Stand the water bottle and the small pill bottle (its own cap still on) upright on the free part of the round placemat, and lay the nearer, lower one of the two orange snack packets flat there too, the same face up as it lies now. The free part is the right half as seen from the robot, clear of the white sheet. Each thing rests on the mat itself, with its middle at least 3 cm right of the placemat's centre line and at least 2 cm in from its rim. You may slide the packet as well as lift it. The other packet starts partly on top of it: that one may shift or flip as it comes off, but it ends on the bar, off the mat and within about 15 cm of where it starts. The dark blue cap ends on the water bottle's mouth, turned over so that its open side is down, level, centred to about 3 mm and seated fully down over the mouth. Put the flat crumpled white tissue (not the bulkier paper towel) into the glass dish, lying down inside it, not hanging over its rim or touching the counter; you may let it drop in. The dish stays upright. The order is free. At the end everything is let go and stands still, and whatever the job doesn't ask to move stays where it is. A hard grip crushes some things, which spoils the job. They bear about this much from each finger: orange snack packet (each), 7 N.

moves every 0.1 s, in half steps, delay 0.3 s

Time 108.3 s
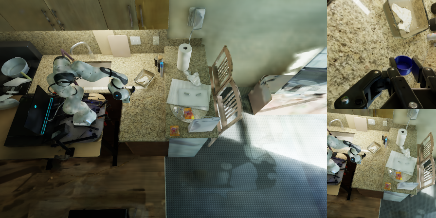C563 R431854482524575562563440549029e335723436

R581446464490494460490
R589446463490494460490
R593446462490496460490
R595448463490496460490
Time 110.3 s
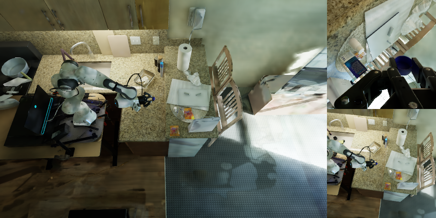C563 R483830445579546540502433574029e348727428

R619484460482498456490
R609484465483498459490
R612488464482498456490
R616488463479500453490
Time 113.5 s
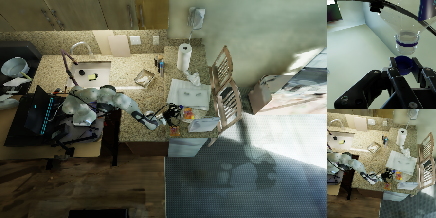C563 R543832426586466539458496591029e396777416

R506500502
hold
R500498494
R498496496
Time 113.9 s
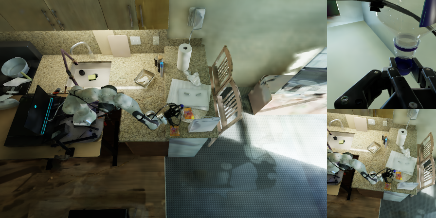C563 R544832428585464539458500591029e397780417

R497496497
R497498497
R497498497
R496498499
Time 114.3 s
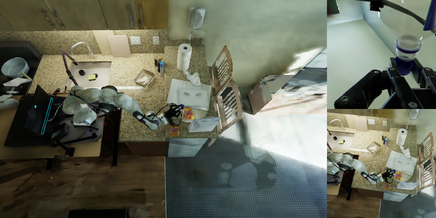C563 R544832427584463539458501591029e397781417

R496498499
R496498499
R496498499
R496498499
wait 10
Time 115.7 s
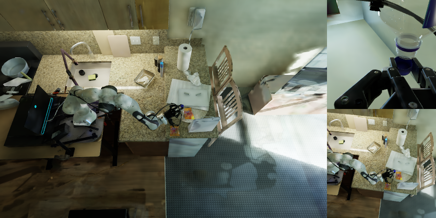C563 R544832428585463539458500591029e397780417

hold
R500510500
R497518500
R497518500
R498518499
R500520500
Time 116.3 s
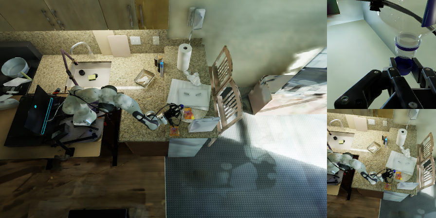C563 R544832428585464539458500591029e397780416

R501522498
R503526500
R503528500
R506530500
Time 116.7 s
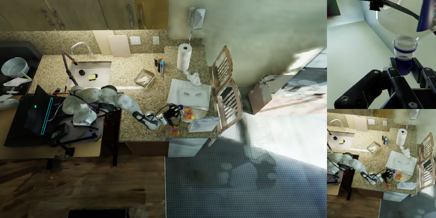C563 R543834427585464539458499591029e397780416

R506524500
R508518499
R508512499
R510510501
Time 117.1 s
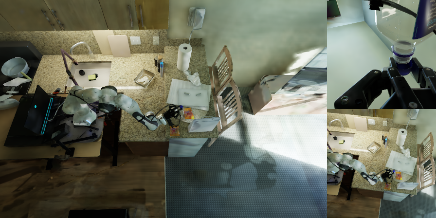C563 R542836427585465539458499591029e397781416

R510510501
R510510501
R510510501
R508508499
R508506499
R506502500
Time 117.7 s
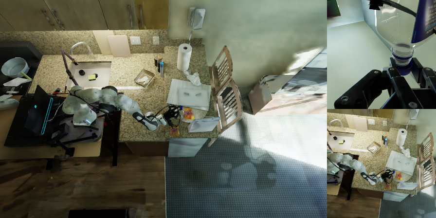C563 R542837427585464539458499591029e397782416

R503498500
R502496501e501498511
R499496502e501494511
hold
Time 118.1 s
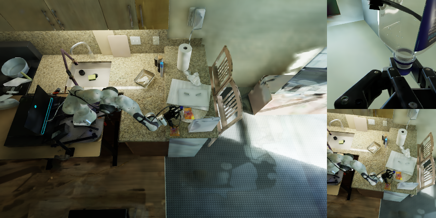C563 R543838427585463539458500591029e398784416

hold
hold
hold
hold
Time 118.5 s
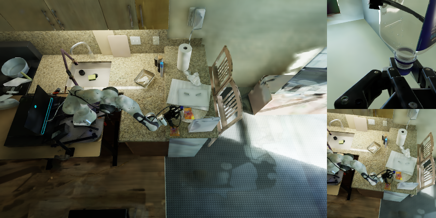C563 R544838427584463539459501591029e398785417

hold
hold
hold
hold
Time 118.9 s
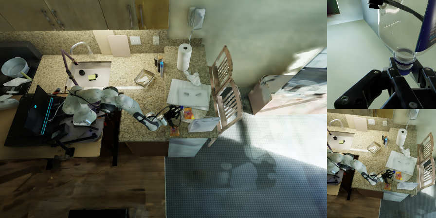C563 R544838428584463539458501591029e398785417

hold
R497498500499500502524
R497498500499500502524
R497498500499500502524
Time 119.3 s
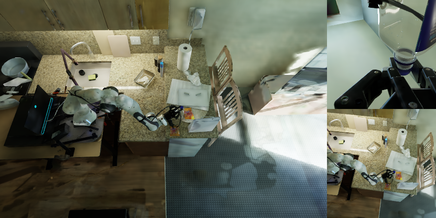C563 R544838427584463539458500591029e398785417

R497498500499500502517
R499500502499500502508
hold
hold
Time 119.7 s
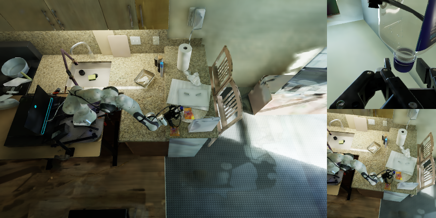C563 R543838427584463539458500591053e398784417

hold
hold
hold
hold
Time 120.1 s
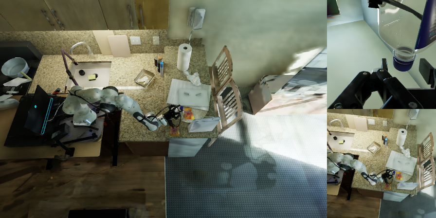C563 R543838427585463539458500591053e398784417

hold
R475494489500500500535
R453486478500500500535
R437480472500500500533
R443478475501500498524
R446478477500500497515
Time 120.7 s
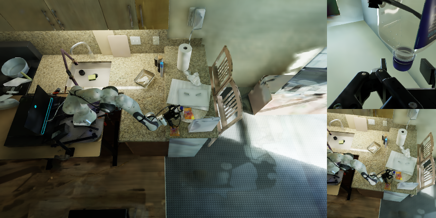C563 R542838427585464539458500591065e397782417

R449480483500498497507
R451482487
R457484489e486466501
R461486490e489472504
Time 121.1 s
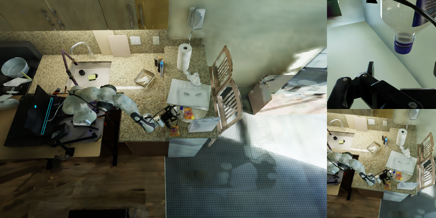C563 R535836423585465538459499591089e395776416

R468486494
R473488498
R474486499
R476486498
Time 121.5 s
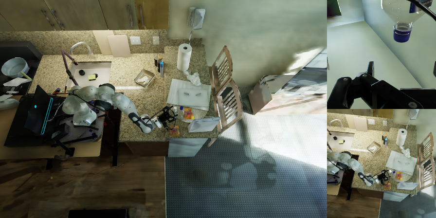C563 R530835420585465539458500591089e394772416

R480488499
R486490501
R490492505e501496508
R492492506e501498508
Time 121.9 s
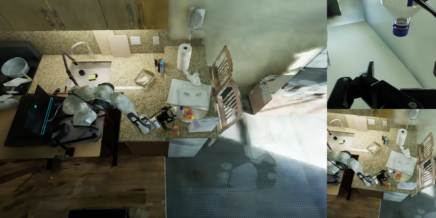C563 R527834419585465539459499591089e393769416

R495494506
R499494504
R500496500
hold
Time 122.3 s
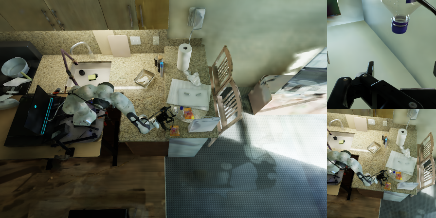C563 R526833420585464540458500591089e392769417

hold
hold
hold
hold
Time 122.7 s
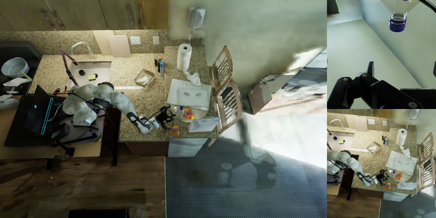C563 R526833420584464540458500591089e392769417

hold
hold
hold
hold
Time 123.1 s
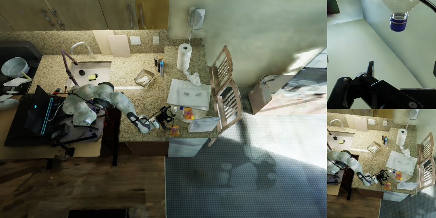C563 R526833420584463539458500591089e392769417

hold
hold
hold
hold
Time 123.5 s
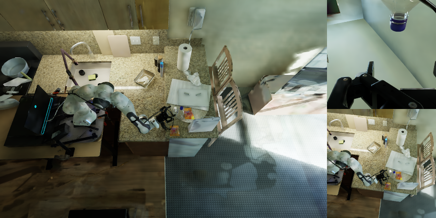C563 R526833420584463539458500591089e392769417

hold
hold
hold
hold
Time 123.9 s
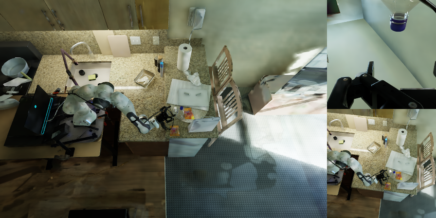C563 R526833420584463539458500591089e392769417

done
